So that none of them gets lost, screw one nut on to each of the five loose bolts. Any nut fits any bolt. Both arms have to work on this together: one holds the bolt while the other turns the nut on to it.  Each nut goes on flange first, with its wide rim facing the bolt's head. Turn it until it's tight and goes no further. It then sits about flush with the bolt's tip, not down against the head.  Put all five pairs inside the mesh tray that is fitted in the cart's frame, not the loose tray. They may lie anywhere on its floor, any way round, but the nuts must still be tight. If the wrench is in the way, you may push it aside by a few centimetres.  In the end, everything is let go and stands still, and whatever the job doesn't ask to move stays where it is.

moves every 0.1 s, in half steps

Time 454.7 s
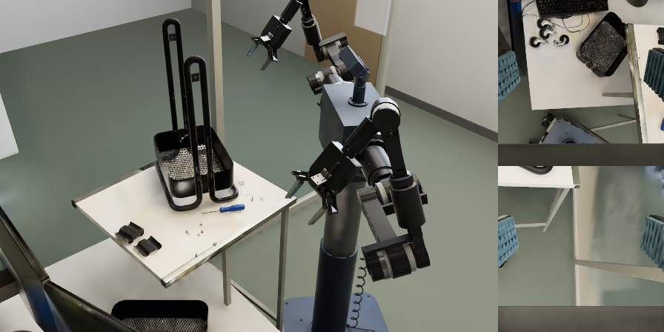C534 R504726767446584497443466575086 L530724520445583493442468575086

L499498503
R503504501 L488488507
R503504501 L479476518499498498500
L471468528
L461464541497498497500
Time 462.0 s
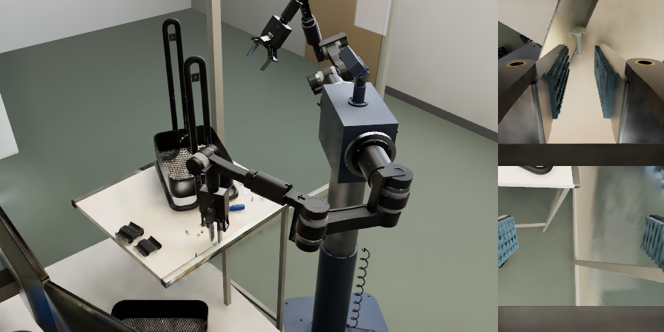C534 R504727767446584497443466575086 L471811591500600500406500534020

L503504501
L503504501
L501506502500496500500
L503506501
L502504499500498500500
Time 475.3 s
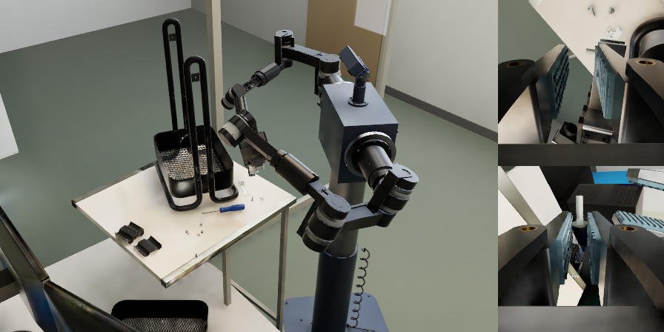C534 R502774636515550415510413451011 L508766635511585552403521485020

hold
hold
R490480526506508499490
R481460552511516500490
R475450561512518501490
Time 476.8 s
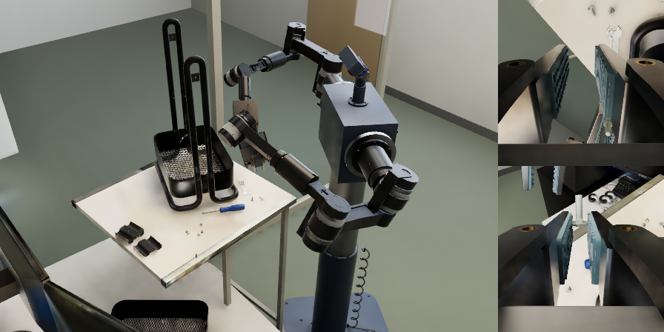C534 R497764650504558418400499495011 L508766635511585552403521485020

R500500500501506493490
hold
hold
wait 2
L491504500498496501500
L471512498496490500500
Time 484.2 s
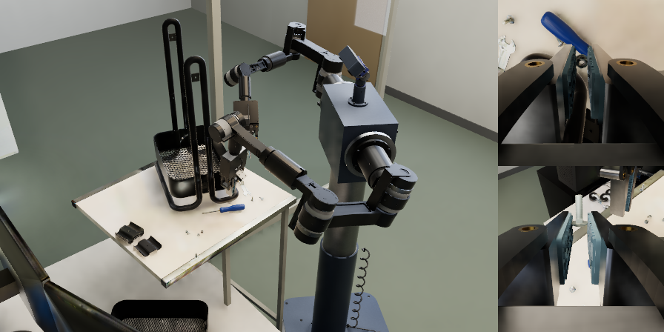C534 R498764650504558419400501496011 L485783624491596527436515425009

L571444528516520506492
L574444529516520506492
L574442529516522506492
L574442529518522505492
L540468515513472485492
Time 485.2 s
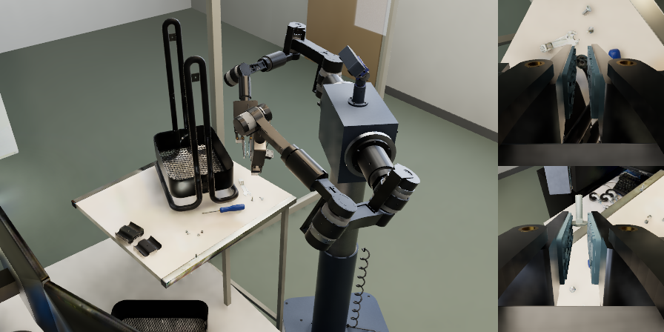C534 R498764650504558419400501496011 L504768632493590543510543410009

L499500498506416460492
L500500500506416460492
L501500502508416459492
L500500500508416459492
L499500498506416460492
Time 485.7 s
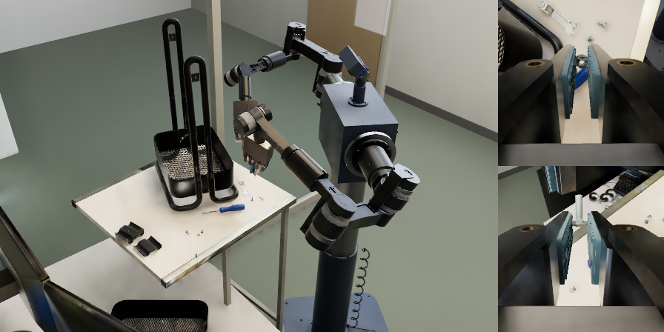C534 R498764650504558419400501496011 L504768631493590543586527456009

L500500500506416460492
L500500500506416460492
L500500500508416459492
L500500500506454478492
L500498500500494496492
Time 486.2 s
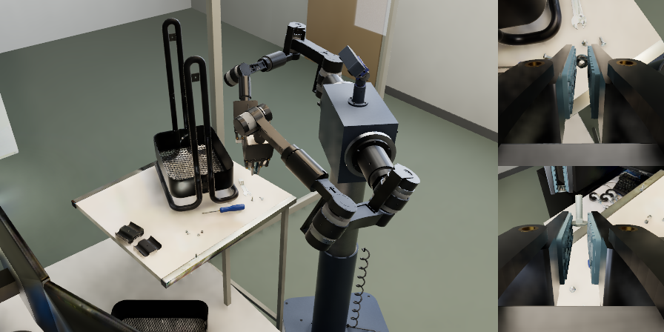C534 R498764650504558419400501496011 L504768631493590543599499517009

L500500500
hold
hold
hold
R506514484496494500490
R519546450489482500490
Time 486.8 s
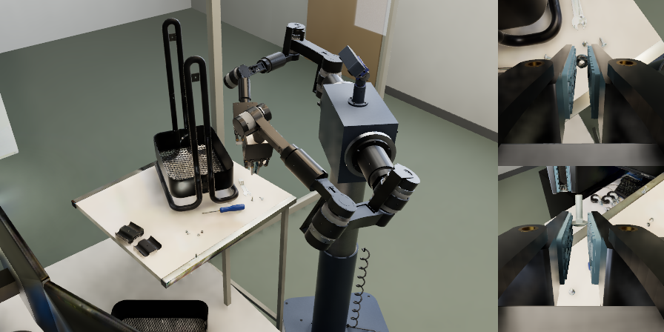C534 R498767647506556417400499492011 L504768632493590543599499517009

R530570424484478498490
R529558437488484497490
R517526473495494498490
R504506494
hold
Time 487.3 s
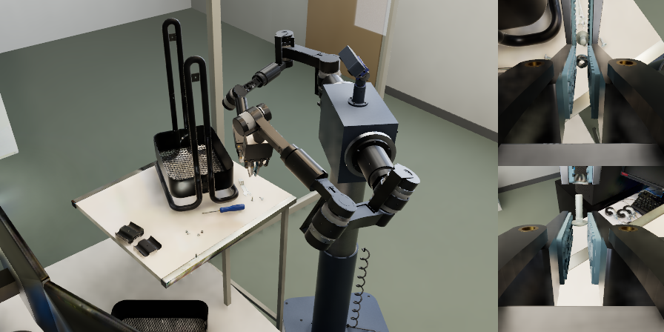C534 R503775637515550415402499483011 L504768632493590543599499517009

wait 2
L498498501
L499498503
L500498504
L498498505
L498498505
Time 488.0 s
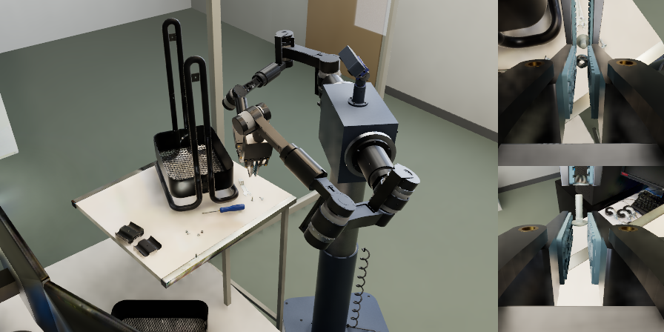C534 R503776637515550415402499482011 L504768632493590543599499516009

L500498504
L500498504
L500498504
L500498504
L498498505
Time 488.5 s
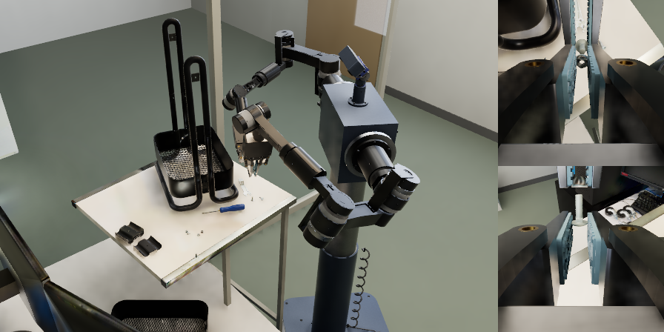C534 R503776637515550415402499482011 L504768633494590543599499516009

L498498505
L500498504
L500498504
hold
L499500503
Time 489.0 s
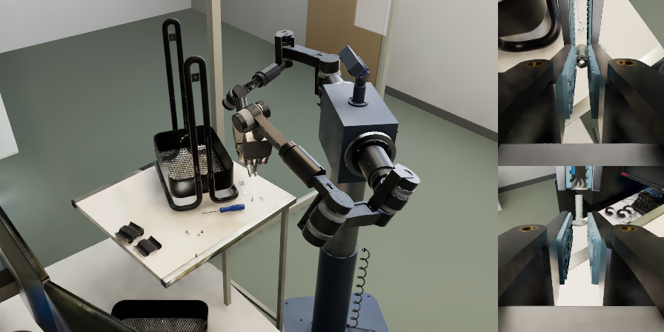C534 R503776637515550415402499482011 L504768634494590543599499516008

L499502503
L499504503
hold
L501502502
L499504503
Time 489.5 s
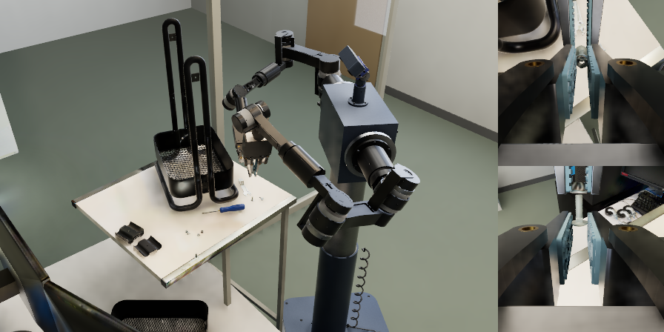C534 R503776637515550415402499482011 L503768635494590543599499516008

L499504503
L501504502
L499504503
L499504503
L500500500
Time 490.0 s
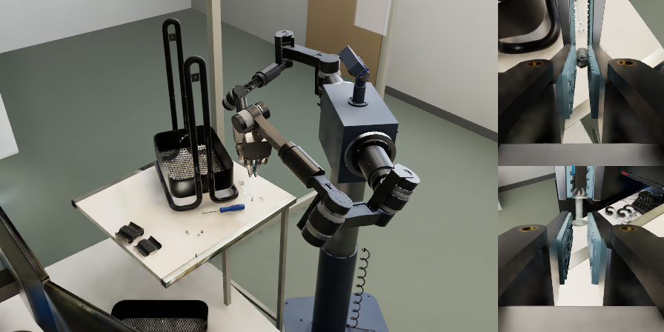C534 R503776637515550415402499482011 L503769635494590543599499516008

L500500500
L500500500
L499496498
L501496497
hold
L500498500500514509492
L501500502496530517492
L500500500496532517492
L500500500497532519492
L500502500497532519492
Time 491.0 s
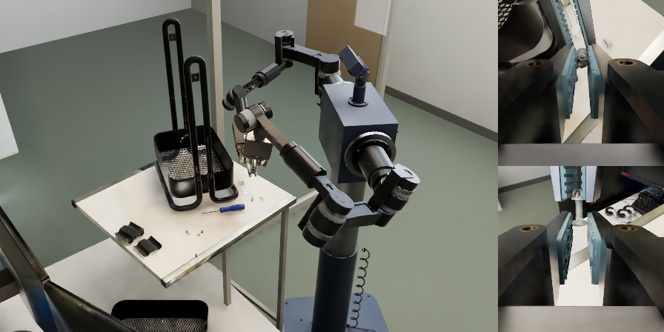C534 R503776637515550415402499483011 L503769636491590543598515489008

L501502502496530517492
L499500503497530519492
L500500500497532519492
L500500500497532519492
L500500500496532517492
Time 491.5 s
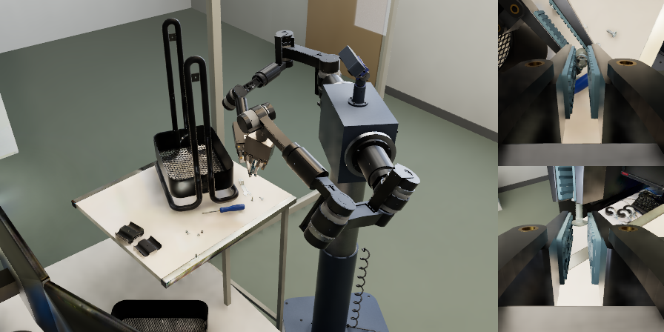C534 R503776637515550415402499482011 L503769636489589543586530459008

L500500500496532517492
L500500500497532519492
L500502500497530519492
L499500498497530519492
L499500498497532519492
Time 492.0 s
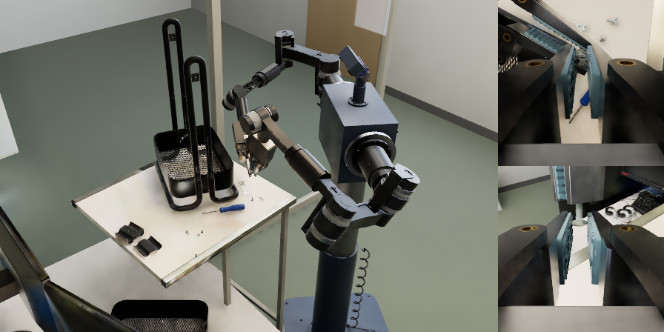C534 R503776637515550415402499482011 L503769636487589545562542434008

L500500500496532517492
L500500500496532517492
L500500500497530519492
L500500500497530519492
L500500500496532517492
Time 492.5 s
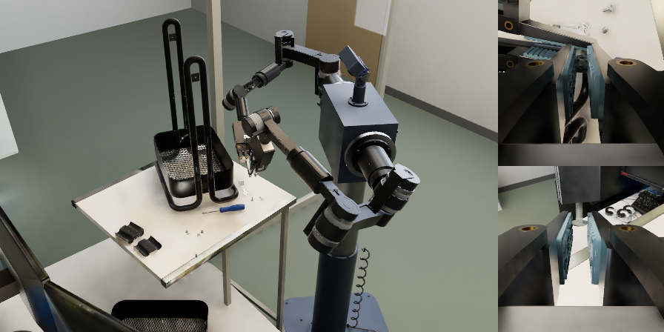C534 R503776637515550415402499482011 L503769636485588546531548418008

L500500500498532516492
L500500500499532518492
L500502500497532519492
L499502498496530517492
L499500498496530517492
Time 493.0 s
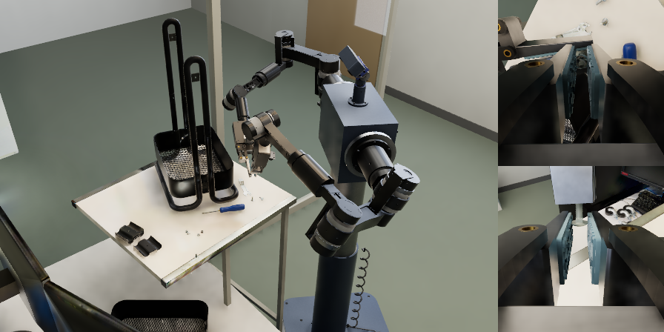C534 R503776637515550415402499483011 L503769636485586548495548413008

L500500500497532519492
L500500500497532519492
L500500500496532517492
L500502500496532517492
L499504503497530519492
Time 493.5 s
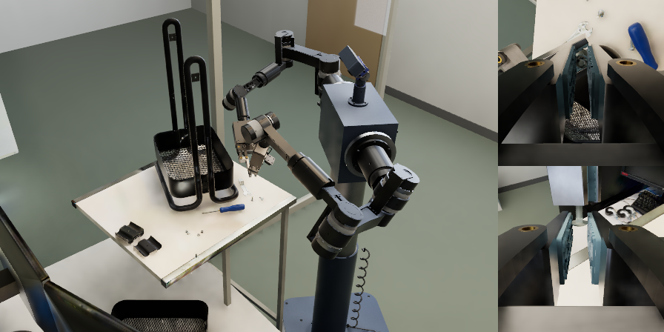C534 R503776637515550415402499482011 L503770636485585550460541418008

L498502501499530518492
L500502500498532516492
L500502500496532517492
L498500501497530519492
L498500501497530519492
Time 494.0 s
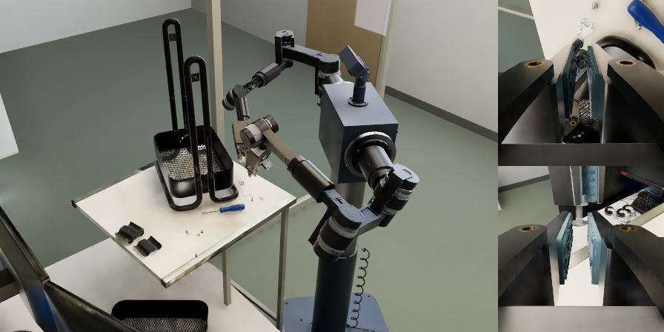C534 R502776637515550415402499483011 L503770636486584553430530435008

L500500500496532517492
L500500500496532517492
L500500500496532517492
L500500500497532519492
L500500500497532519492
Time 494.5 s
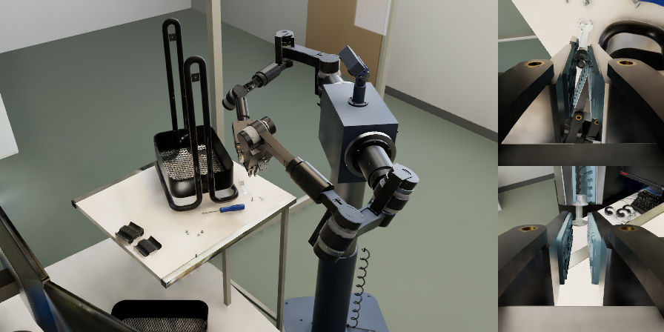C534 R502776637514550415401499483011 L503770636488583554409513460008

L499500498496530517492
L500500500496530517492
L500500500496532517492
L500500500498532516492
L500500500499532518492
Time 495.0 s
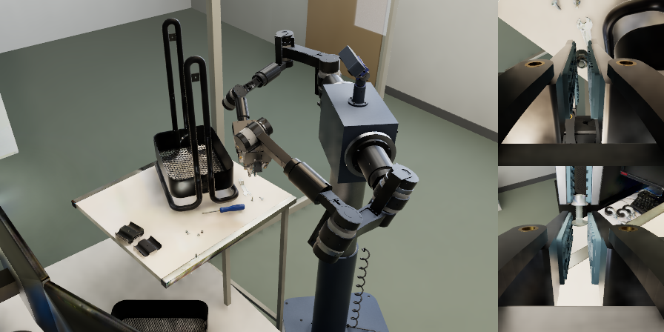C534 R502776637514550415401499483011 L503770636491583555401498487008

L498500501497532519492
L498500501497532519492
L500500500496532517492
L500500500500500500493
L500500500500500500493
